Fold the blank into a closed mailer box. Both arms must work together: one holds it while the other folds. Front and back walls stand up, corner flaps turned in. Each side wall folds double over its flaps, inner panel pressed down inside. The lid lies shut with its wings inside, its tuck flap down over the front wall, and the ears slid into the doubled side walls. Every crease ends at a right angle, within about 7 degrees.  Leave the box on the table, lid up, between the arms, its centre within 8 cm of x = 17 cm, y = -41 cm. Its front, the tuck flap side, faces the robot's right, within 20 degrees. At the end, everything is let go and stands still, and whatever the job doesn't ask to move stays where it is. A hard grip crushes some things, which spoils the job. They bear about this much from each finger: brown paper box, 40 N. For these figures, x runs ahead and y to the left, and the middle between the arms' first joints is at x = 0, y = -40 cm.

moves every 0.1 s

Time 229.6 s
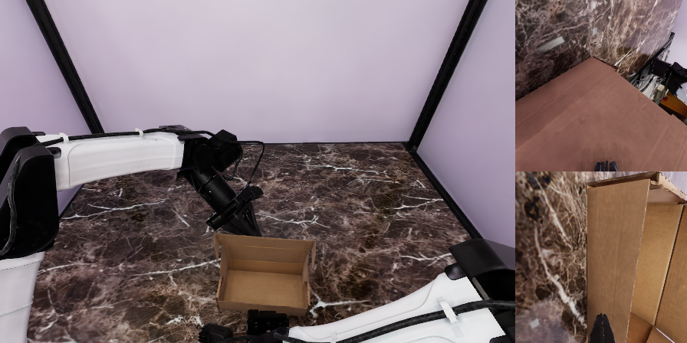C540 R502636303496565576504424565000 L500615331565561454567426494000

R499498500
R499498500
hold
hold
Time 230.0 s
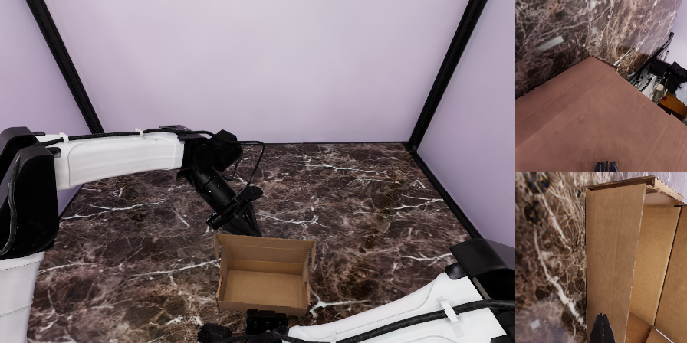C540 R501636303495565576505424565000 L500615331565561454567426495000

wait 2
R500500502 L500499494
R500501504 L501498488
R500502504 L500498485
R499502504 L500495484
R499502504 L500494487503500499500
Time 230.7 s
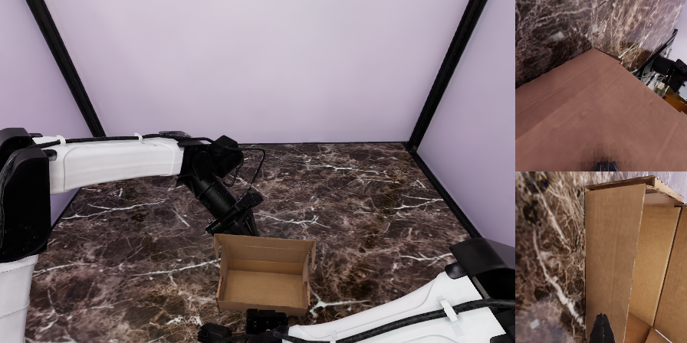C540 R501636303496565576504424565000 L500616327564561453567426496000

R499502503 L500496489504499499500
R499502502 L499500489504499500500
R499502502 L499502489505498501500
R499502502 L500501494505499501500
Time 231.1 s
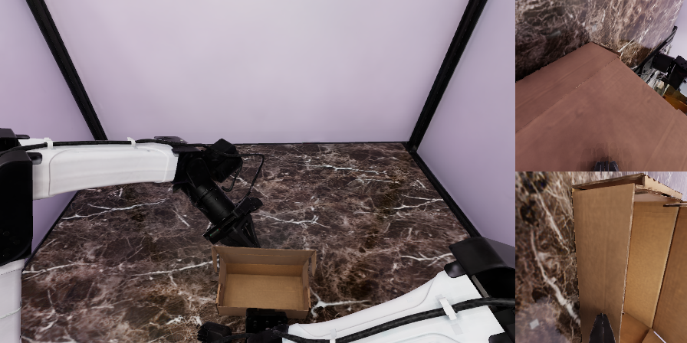C540 R501636303495565576504424565000 L500616323565561454567426496000

R499502502 L499502496505498501500
R500502501 L499502497506498502500
R501502501 L498504496506497502500
R501502500 L498504495506497503500
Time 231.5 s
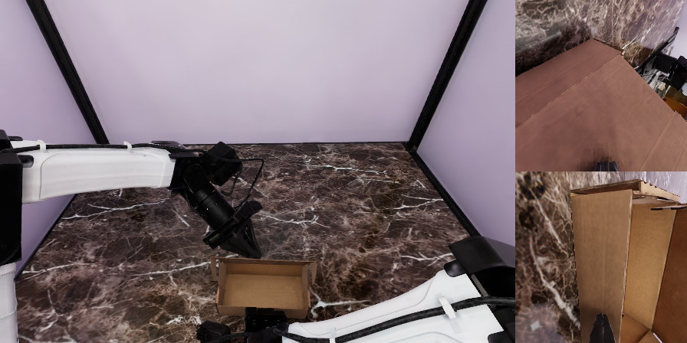C540 R501636304495565576505424565000 L499617322565562455567426496000

R502502500 L499504495507497502500
R502502500 L499503497506497502500
R502502500 L499503500506498502500
R502502500 L499501502505498502500
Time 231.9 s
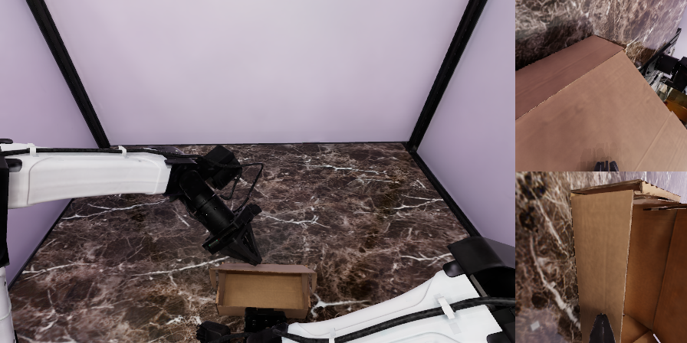C540 R501636304495565576505424565000 L500617320565563457568427496000

R502502500 L498502503505499502500
R502501500 L498501503504499501500
L498501502504499501500
L498501502504499501500
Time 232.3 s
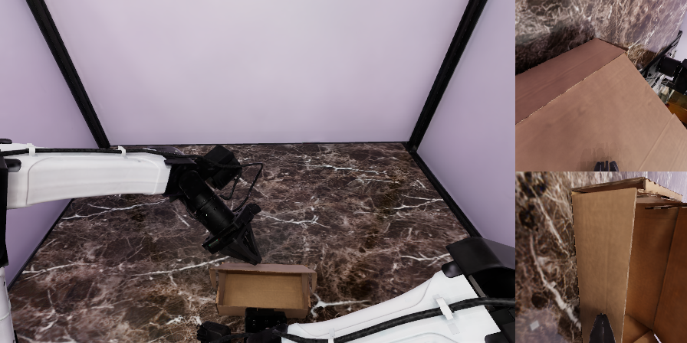C540 R501636304495565576504424565000 L499618320565564459569428495000

L499500501503499501500
hold
hold
hold
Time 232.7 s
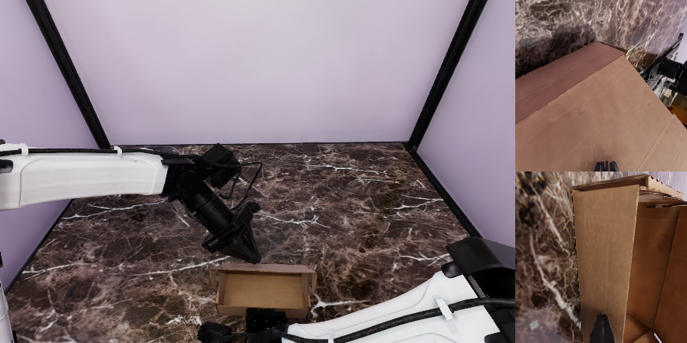C540 R501636304495565576504424565000 L499618321565566461569428494000

hold
hold
R500500496500498500500 L499502496500498500500
R501500492500497500500 L499504493500496500500
R501499481500497501500 L499505491501496501500
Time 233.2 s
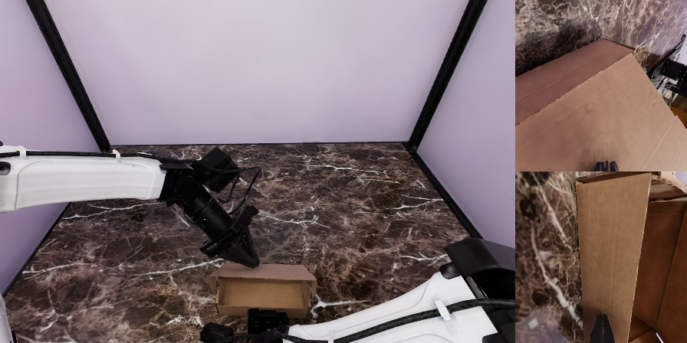C540 R502637304496565576503424565000 L498619319565566462570429496000

R499496471 L502502493503496500500
R497492460499498502500 L503503496504496500500
R499489457497500502500 L502506497504495501500
R500484462495501503500 L502508497505495502500
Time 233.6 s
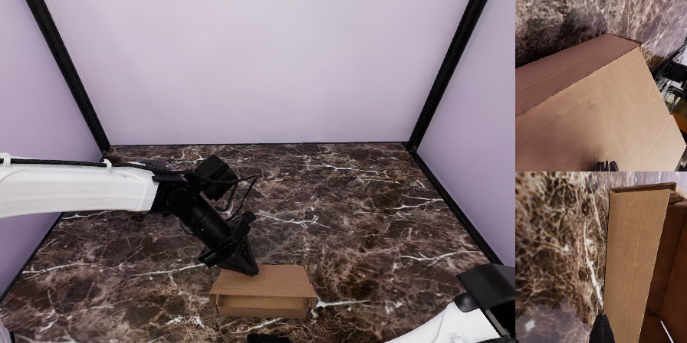C540 R501636293492564576500424565000 L498621316565568465571430496000

R504481468493503502500 L502508497505495502500
R506486479494503501500 L503505500504497501500
R505482482492503501500 L503505501504497500500
R505480484491503502500 L503506502504497500500
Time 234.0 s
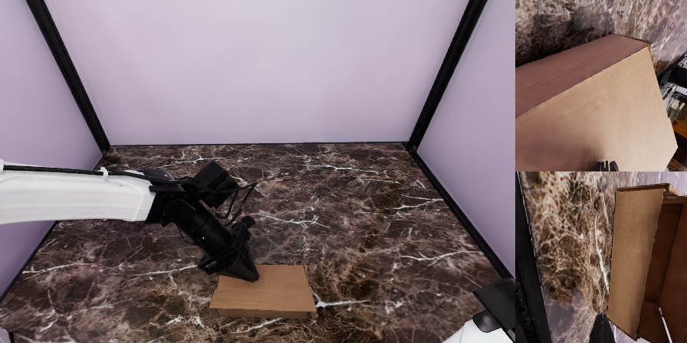C540 R503634288494566575500425566000 L498623314564570469573431496000

R503481485491502503500 L502506501503497501500
R501478486490502504500 L502506500504497501500
R500475487490501505500 L502506501504496501500
R498477489491501505500 L501508500505496501500
